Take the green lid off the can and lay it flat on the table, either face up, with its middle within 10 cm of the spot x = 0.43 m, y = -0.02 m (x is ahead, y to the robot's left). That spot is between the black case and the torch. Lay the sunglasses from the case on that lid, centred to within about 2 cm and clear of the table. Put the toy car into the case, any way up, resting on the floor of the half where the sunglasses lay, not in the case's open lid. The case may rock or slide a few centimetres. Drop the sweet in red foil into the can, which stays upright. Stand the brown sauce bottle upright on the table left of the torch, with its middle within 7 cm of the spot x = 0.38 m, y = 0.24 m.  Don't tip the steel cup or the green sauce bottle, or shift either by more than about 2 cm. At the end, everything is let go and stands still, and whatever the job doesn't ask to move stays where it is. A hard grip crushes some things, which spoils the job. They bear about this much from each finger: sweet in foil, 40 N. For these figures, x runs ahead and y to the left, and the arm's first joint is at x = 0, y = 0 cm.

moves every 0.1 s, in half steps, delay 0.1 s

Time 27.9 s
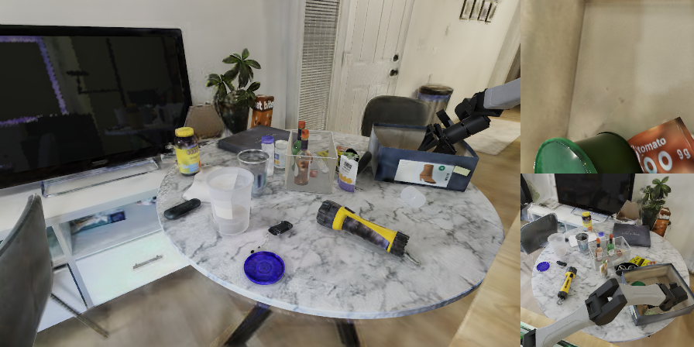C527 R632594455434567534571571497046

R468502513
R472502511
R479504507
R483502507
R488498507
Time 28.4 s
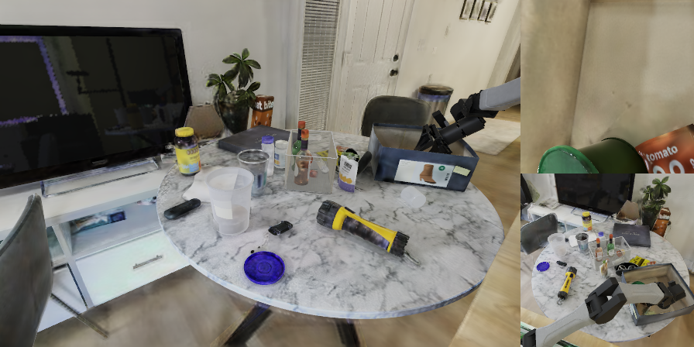C527 R630594456433567534570571497046

R489496509
R488496507
R490496506
R489498504
R491498500
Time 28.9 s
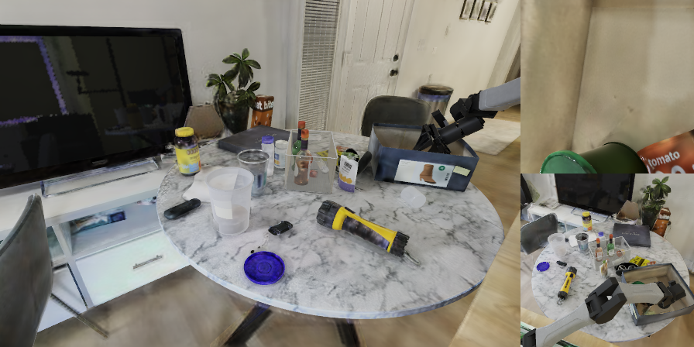C527 R629594457433566535570572498046

R495500498
hold
hold
R503502496
R503504496
R503502496
R501502497
R501504497
R501502497
R501502497
R501502497
R501502497
R501502497
R501502497
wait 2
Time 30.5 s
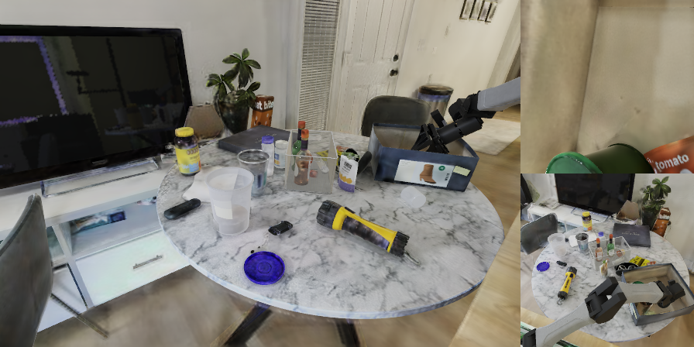C527 R628594457432565535569573498046

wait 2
R502494499500500500495
R502488499500500500495
R502478499500500500490
R502472499499500498490
R502460499499500498490
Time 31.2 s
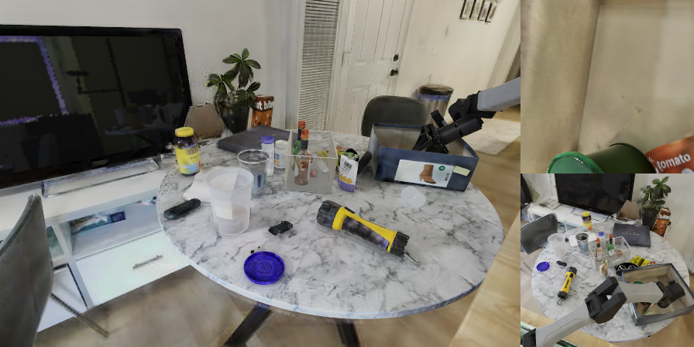C527 R627593457431563534567574498030

R505452502499500494490
R504440503500500496495
R505432504502500495490
R503434501501500493490
R503426501501500493495
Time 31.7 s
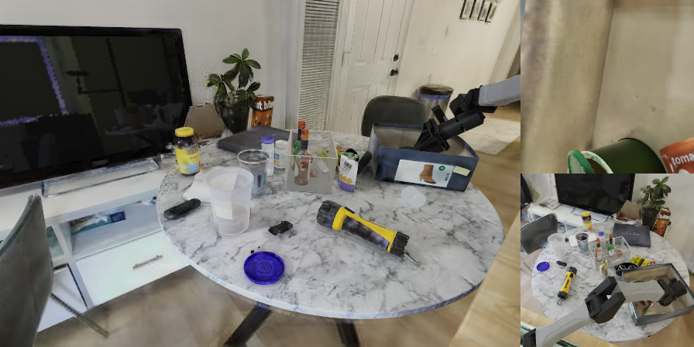C527 R627588457430563533566575497014

R502416503505502493493
R501412502508500493494
R502406499510500494495
R501390502515502494495
R504380503510512494495
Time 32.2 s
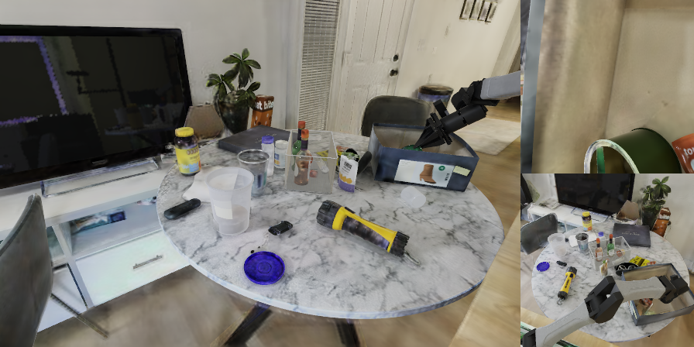C527 R627583457430563533566575497004

R503378498503522496500
R503386498496530497505
R505400502492536498500
R507408505492538498500
R510410506492540498500
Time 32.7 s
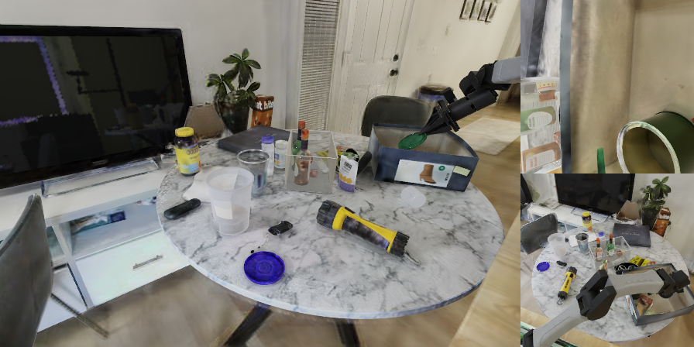C527 R626570454434565537563575481004

R510420510498530497500
R509428516506520494500
R510440517512512493500
R508446514512508493500
R508446514514506492500
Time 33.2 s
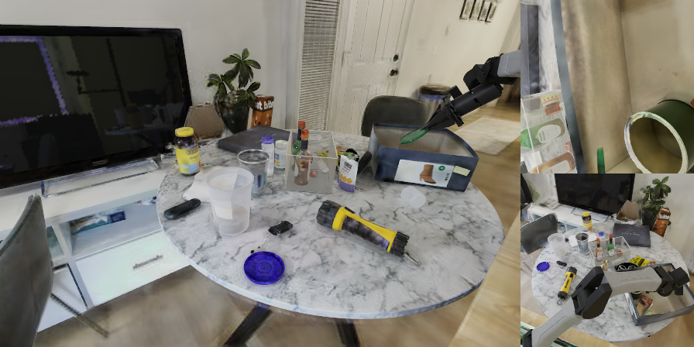C527 R626567454437567539560574469004

R507446512514504492500
R506448510515504494500
R505458509511502496500
R501476506508500498500
hold
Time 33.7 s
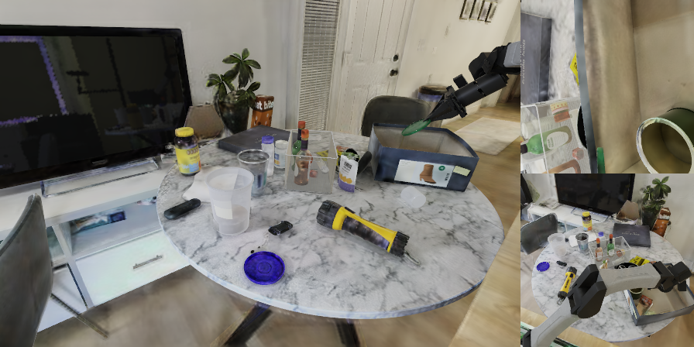C527 R627560455440566545561574473004

R500512500
R500512500
R500512500
R500512500
R500512500
R499512498
R499512498
R499512498
R499512498
R499512498
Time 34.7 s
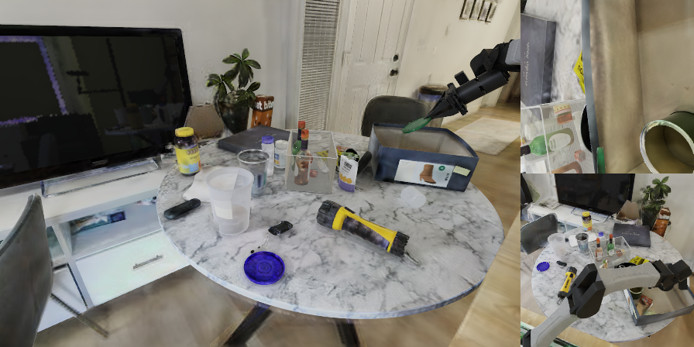C527 R628559456440566546562574474004

R500512496
R498506497
R498502497
R500500496
R498500497
R462476485504504503500
R424452474507510505500
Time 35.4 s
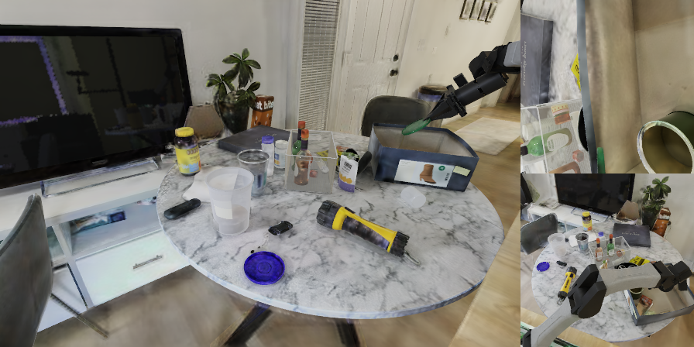C527 R627561455440566545561574473004

R392424462513514507500
R375378474526516506500
R416370506537514505500
R440390508535520506500
R454430500527524508500
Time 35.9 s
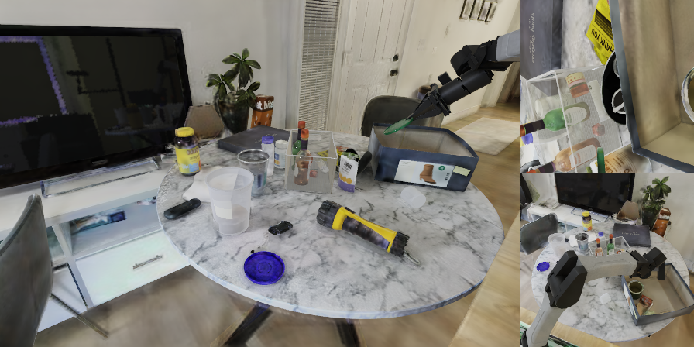C527 R606554445439565544559575471004

R461464483516524507500
R448470469514522508500
R441458460519520510500
R443446452523522512500
R465438478525520511500
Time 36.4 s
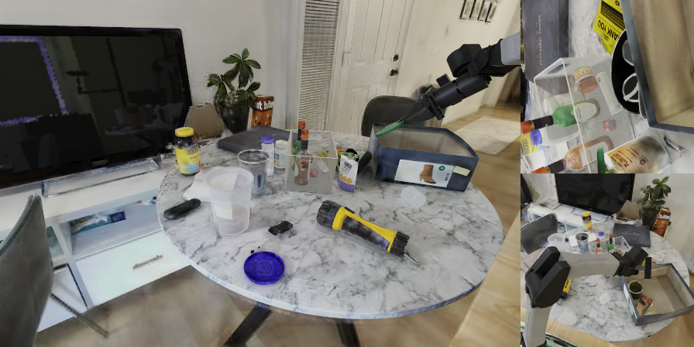C527 R597556436442564550554576465004

R474448482525522511500
R477466476523524512500
R473486448517524514500
R476480461516518512500
R472476467518518513500
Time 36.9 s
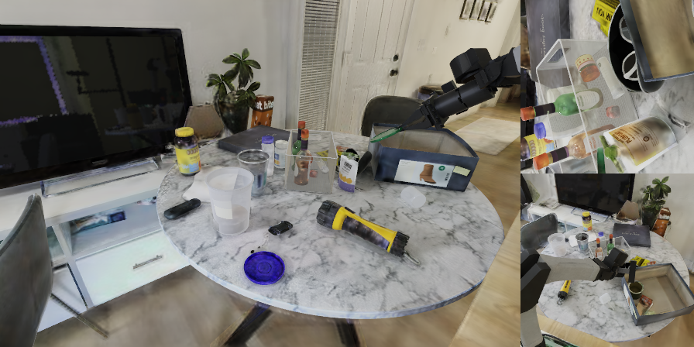C527 R590558424444562556549578462004

R477474472519520514500
R473484456518522515500
R475482464517518514500
R476490470517520514500
R480496477518522515500
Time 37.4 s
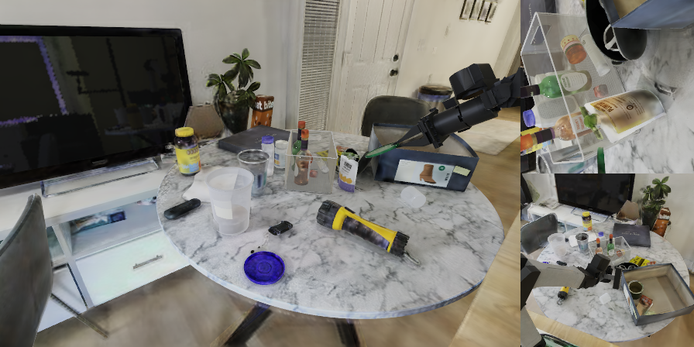C527 R585565413446561558544579458004

R478508469518522515500
R483498478517518514500
R487502493518518515500
R491510508520518516500
R489532504519516514500
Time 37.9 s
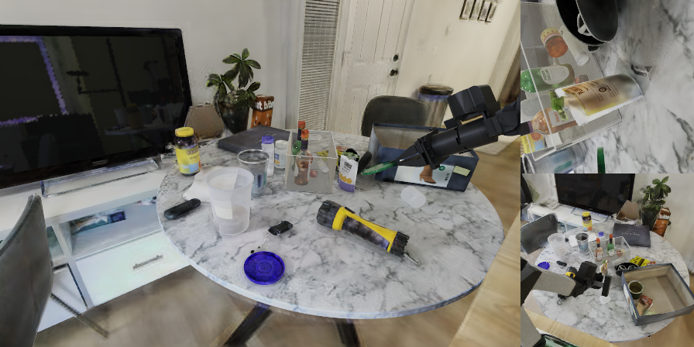C527 R581573405449559562539581456004

R491532500513512511500
R494536501510510510500
R494530510513512511500
R494540510513510511500
R496536500509508509500
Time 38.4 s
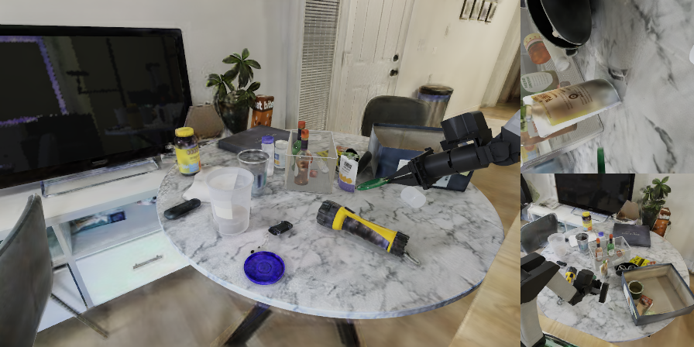C527 R580589403451559565536581454004

R498524501509508509500
R499508507512506509500
R499504507509506509500
R502506503508506507500
R502502503506506506500
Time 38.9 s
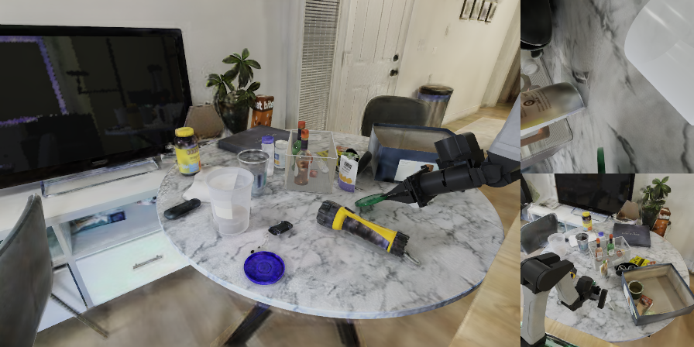C527 R580598402452560564536580452004

R500500504508506507500
R501504502506504506500
R503508501505504504500
R505512497
R506518494
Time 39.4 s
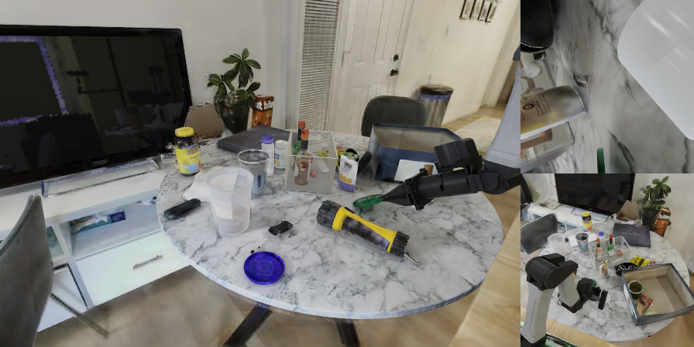C527 R579599403451556567533583455004

R507516492
R507516492
R508514489494504497500
R509514488494504497500
R509514488494504497500
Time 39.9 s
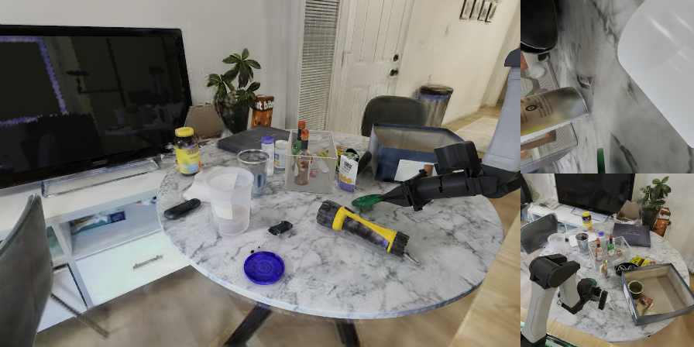C527 R579599404450554568532584456004

R509514488494502497500
R509514488494502497500
R509514488494502497500
R509514488494502497500
R508514489495502496500
R508514489495502496500
R507514492495500496500
R507512492495500496500
